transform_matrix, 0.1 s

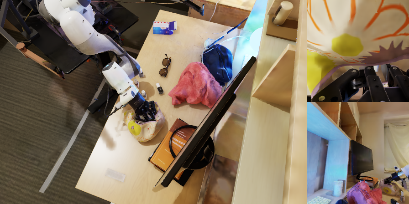R 779 -215 74, 82 -1 -58, -5 99 -9, 20. Camera 1074 -530 1138, -31 33 -89, 74 67 -1
matrix: -0.574 -0.049 0.817 0.779 -0.104 0.994 -0.014 -0.215 -0.812 -0.093 -0.576 0.074; gripper: 0.020

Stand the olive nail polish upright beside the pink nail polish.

matrix: -0.573 -0.056 0.817 0.779 -0.111 0.994 -0.009 -0.216 -0.812 -0.096 -0.576 0.074
